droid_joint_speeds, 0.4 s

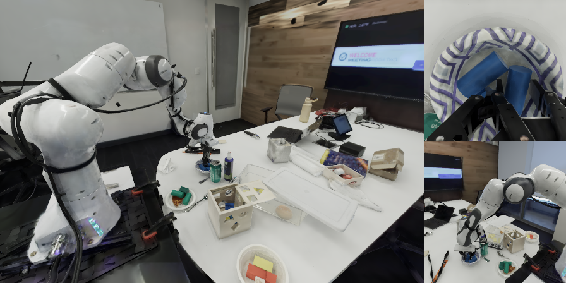R joints 38 62 -10 -93 18 153 56, 576 305 24, 0 1 -100, 65 76 0, 39. Camera 126 -511 649, 46 77 -44, 86 -52 0

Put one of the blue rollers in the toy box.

[0.00, -0.01, 0.00, -0.01, 0.00, 0.01, -0.02, 1.00]
